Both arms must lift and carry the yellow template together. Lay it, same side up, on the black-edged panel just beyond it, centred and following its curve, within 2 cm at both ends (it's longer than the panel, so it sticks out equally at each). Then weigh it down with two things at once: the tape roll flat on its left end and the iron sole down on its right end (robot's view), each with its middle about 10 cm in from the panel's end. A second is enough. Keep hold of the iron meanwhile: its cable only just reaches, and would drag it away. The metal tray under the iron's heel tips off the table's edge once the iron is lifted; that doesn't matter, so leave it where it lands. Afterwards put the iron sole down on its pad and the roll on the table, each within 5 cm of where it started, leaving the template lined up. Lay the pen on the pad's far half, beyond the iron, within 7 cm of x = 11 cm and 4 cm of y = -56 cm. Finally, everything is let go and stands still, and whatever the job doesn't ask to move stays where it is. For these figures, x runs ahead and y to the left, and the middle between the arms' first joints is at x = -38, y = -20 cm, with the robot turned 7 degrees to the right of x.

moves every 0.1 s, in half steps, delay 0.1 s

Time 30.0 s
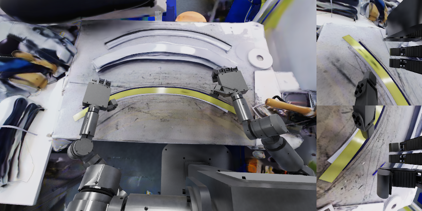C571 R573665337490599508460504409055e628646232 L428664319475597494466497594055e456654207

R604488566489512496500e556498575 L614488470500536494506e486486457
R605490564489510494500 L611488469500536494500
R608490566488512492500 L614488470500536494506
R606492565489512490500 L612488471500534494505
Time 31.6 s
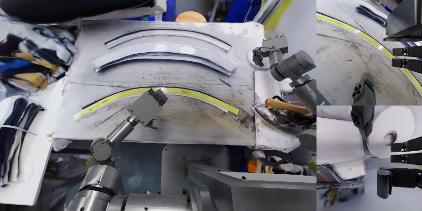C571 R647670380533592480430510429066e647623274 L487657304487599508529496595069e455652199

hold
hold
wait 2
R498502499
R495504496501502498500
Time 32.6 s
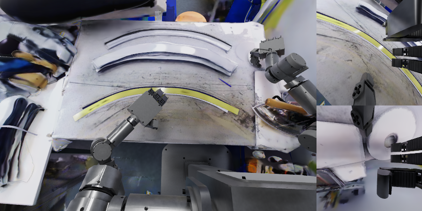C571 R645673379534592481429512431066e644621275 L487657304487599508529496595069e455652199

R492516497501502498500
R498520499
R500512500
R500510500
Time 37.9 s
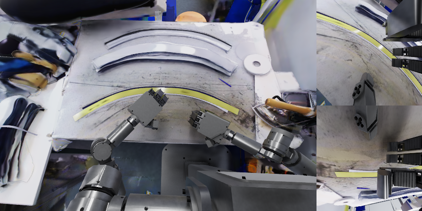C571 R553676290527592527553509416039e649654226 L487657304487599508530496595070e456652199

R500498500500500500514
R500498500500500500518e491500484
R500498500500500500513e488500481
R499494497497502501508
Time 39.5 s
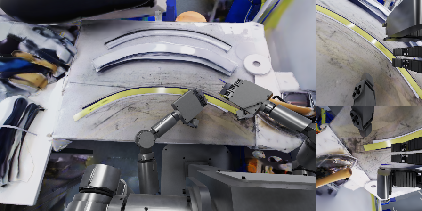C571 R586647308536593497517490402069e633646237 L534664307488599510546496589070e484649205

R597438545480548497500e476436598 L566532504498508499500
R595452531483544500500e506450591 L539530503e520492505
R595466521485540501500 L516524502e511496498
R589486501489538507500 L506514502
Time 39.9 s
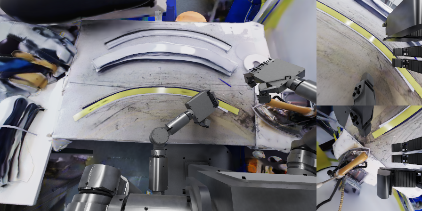C571 R610636316530590468479474406071e628636254 L547671309489599511550496587070e490647207

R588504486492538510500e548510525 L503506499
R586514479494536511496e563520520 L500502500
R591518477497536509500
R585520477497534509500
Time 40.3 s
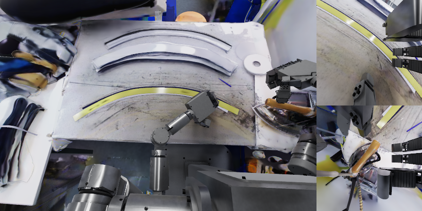C571 R628637313512591459457468416068e635637257 L547671309489599511550496587070e490647207

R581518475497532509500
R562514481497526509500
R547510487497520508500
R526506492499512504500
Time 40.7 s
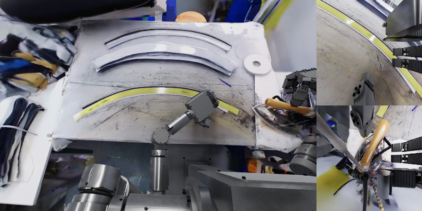C571 R641639309499590457444463426068e640639256 L547671309489599511550496587070e490647207

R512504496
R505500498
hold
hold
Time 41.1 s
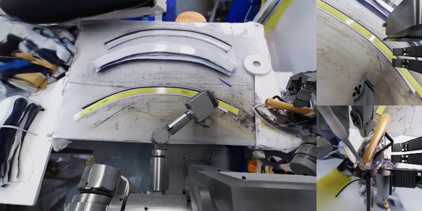C571 R643640308496590456442462428068e641640256 L547671309489599511550496587070e490647207

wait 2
R498496506 L500492500
R498490512 L500484500
R498482523 L485474499
R497476533501500498500 L469468498500498500500
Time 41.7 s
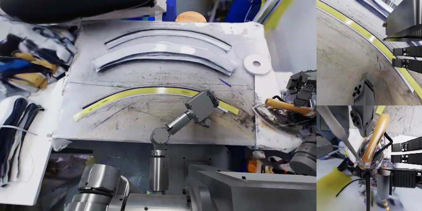C571 R644639310496589456441462429068e641639257 L546668309490599510550496587070e489647207

R492484554506500494500 L440470496502492501500
R489492573510500489500 L415474494502490501500
R484512588515500482500 L393484490499490502500
R482528600519500477500e522516491 L377488488499490502500
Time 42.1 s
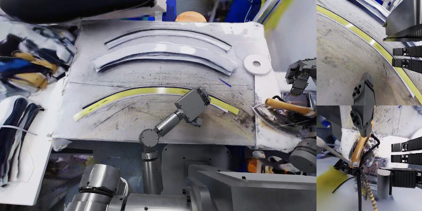C571 R641637326503593463438473426068e641637260 L529662308489599510543496590070e484649205

R484538605520500473500e526516492 L374490490500488500500
R484544607520500473500 L374492490500488500500e440512485
R484554605518504474500 L387492490500490500500
R486560601515508476500 L403494493499490502500
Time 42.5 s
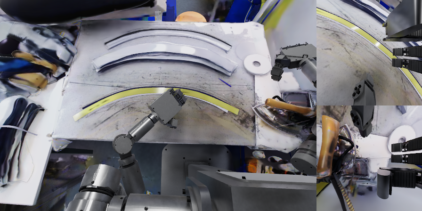C571 R637647349520595476434495425068e642637260 L502660306488599509535496593070e471652202

R490564590510512478500 L434494494501494503500
R493566580507514481500 L457496495502496501500
R496560560503512486500 L480498497
R498554542501508490500 L494500500
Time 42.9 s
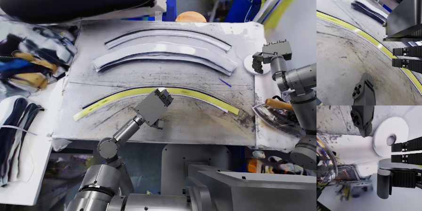C571 R635662365530593478428507432068e640633264 L492659305487599509532495595070e465653201

R500538523502504494500
R501522509
R501514503e511496510
R499506502e511496510
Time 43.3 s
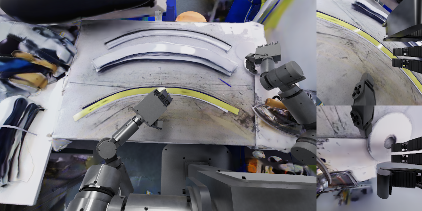C571 R634668368531593479427509433068e638629267 L492659305487599509532495595070e464653201

R502500501
hold
hold
hold
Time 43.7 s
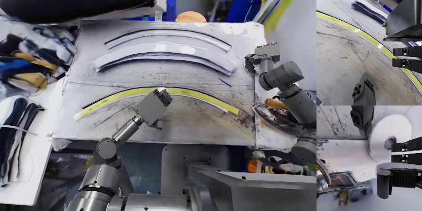C571 R635669368531593479427510433068e639628268 L492659305487599509532495595070e464653201

hold
R500504500501502498500
R501506498
R503510497501506496500
R503514499503508497500
R501516498
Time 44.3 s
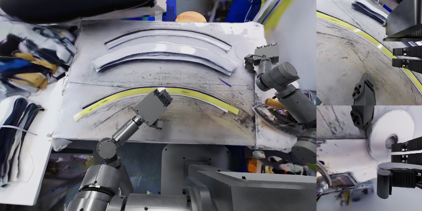C571 R635670368533592479425512435068e638627268 L492659305487599509532495595070e464653201

R503518499501502496500
R503518499
R501518498
R500514500e507492511
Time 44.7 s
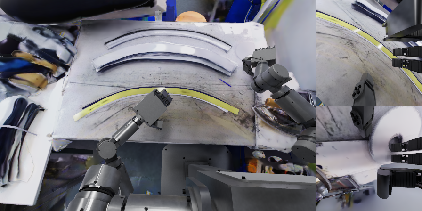C571 R636674368534592479424514437068e637626269 L492659305487599509532495595070e464653201

R500512500e509492512
R500510500
R500506500
R499506497499500502486
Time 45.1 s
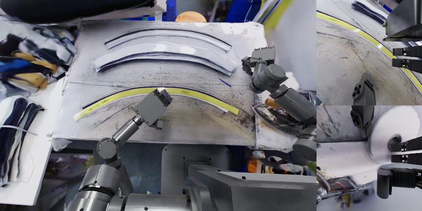C571 R635674369535592481424515437067e638624271 L492659305487599509532495595070e464653201

R499506497499502502486
R499510497499502502493
R500504500500500500490
R499504497500500500496
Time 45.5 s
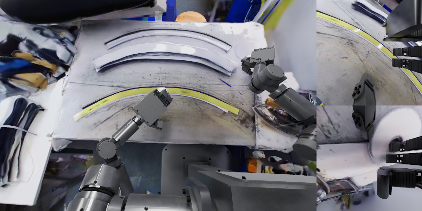C571 R635675369534592481424515437044e637624271 L492659305487599509532495595070e464653201

R499504497
R501502498
R501498498497500501505
R499490497497500501505e511500506
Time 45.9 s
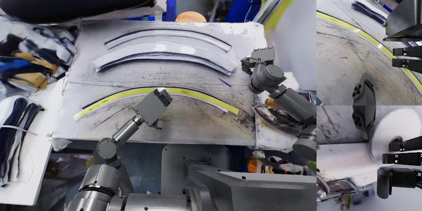C571 R635675369534592480424514437041e638624271 L492659305487599509532495595070e464653201

R500484500500500500505
R503474499
R500466500
R498472499
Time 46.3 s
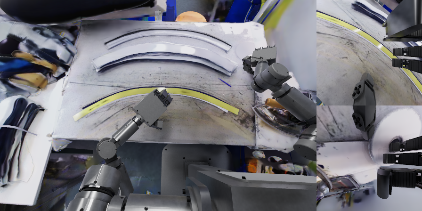C571 R635672368534592479424514437042e639625271 L492659305487599509532495595070e464653201

R500474500
R500480500
R500490500
R500496500
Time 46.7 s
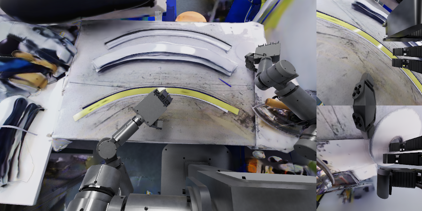C571 R635667368533592479423514437042e640625271 L492659305487599509532495595070e464653201

hold
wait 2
R493496495500496500500
R486494491499492502500
R474490484499486502500
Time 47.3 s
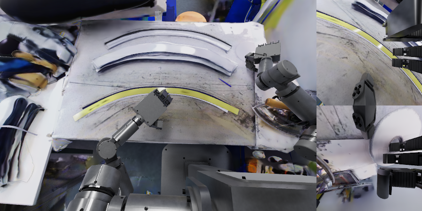C571 R634665367534592480425513435042e641627270 L492659305487599509532496595070e464653201

R464486477499480502500
R451484470499474502500
R445484464499470502500
R439486457499464502500
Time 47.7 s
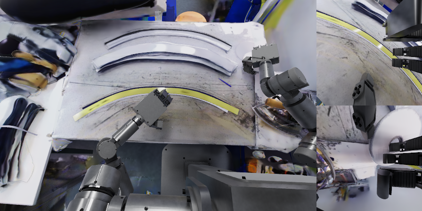C571 R624661361536592486439513422042e645634265 L492659305487599509532496595070e464653201

R434490451497462501500
R430498446497458501500
R424500439499454502500
R424504437499452502500
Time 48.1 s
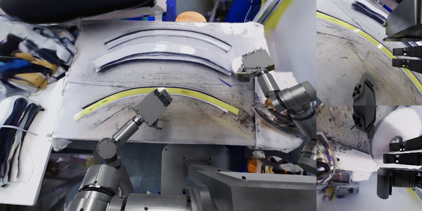C571 R611660351539592496462512408042e651640260 L492659305487599509532496595070e464653201

R423504437500452500500
R423504435500452500500e526518475
R423504435500452500500e522516478
R424506433499458502500
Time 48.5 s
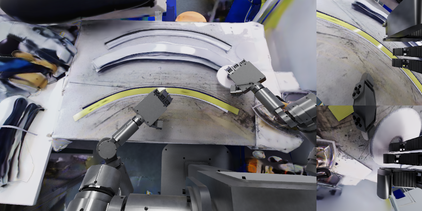C571 R594660337538592510499512401041e658644256 L492659305487599509532496595070e464653201

R430510433497462501500
R435512431498468499505
R440514430500474500500e480524459
R440516430499478502505e469530443
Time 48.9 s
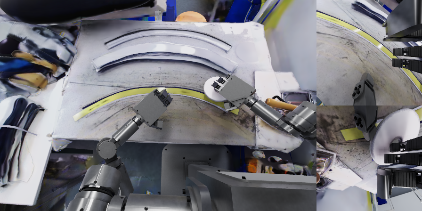C571 R578663321534592521527512404040e661646252 L492659305487599509532496595070e464653201

R440520428497482503505
R440518428498482499505
R442518429498480499505
R444518430500480500500e470518447
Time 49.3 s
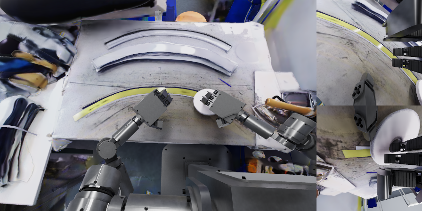C571 R565667305530592524541510409040e655651243 L492659305487599509532496595070e464653201

R445516432500482500500e465518437
R451514440497486501500
R460512452497488501500
R476508471498492499500
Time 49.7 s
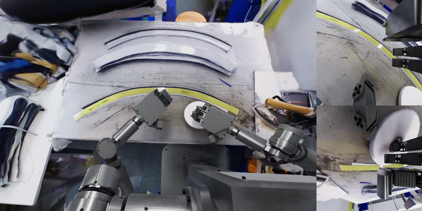C571 R555670293527592527551510415040e650653234 L492659305487599509532496595070e464653201

R486504485e483506464
R494502494e487504470
R498500495
hold
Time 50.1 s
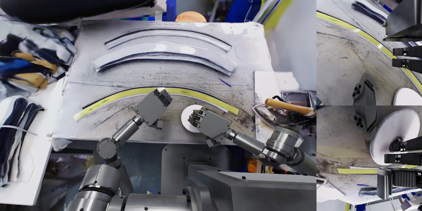C571 R553671290527593526553509415040e648653230 L492659305487599509532496595070e464653201

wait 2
R500504500
R500506500
R500512500502498501500
R500518500e497504471
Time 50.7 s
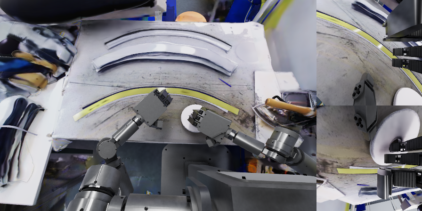C571 R552671290526593527553510416040e648654230 L492659305487599509532496595070e464653201

R500520500e492504468
R497520497
R498510499499500502506
R500506500500500500506
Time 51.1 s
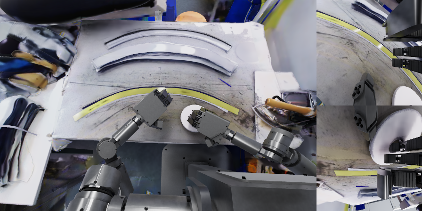C571 R552674291526592529553511416041e648654226 L492659305487599509532496595070e464653201

R500502500498500499515
R500498500498500499515e491500484
R501498498500500500515e490500480
R499498497499500502512
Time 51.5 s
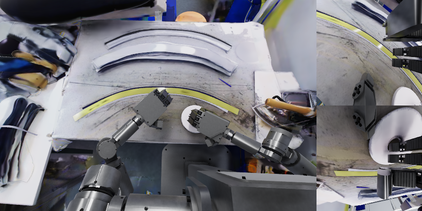C571 R553675291527592527553510416054e647654225 L492659305487599509532496595070e464653201

R500494500500500500509
R500490500500500500506
R507478505 L506502500
R514468509 L513502500
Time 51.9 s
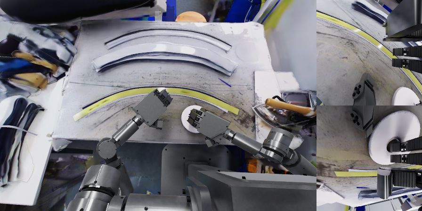C571 R553673290526593527553509416065e647654225 L493659305487599509533495594070e465652201

R529456519501502498500 L537504503500504500500
R544448526499504497500e499498515 L560506504500506500500
R560444534494512498500 L588508508500508500500
R576440542488522498500 L611510509500512500500
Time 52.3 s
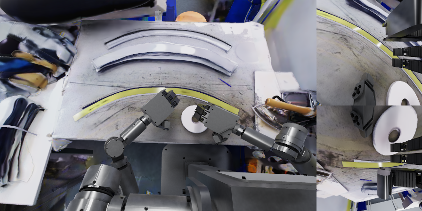C571 R562663295528593523549507413065e645653228 L505661305487599509537496593070e472651202

R587438548484532497500 L619512510498512499500
R595434550480540495500 L628512511498512499500e584478515
R597434549479544495506 L626512510500512500500e578474513
R597436549479546495506 L616514509501512498500
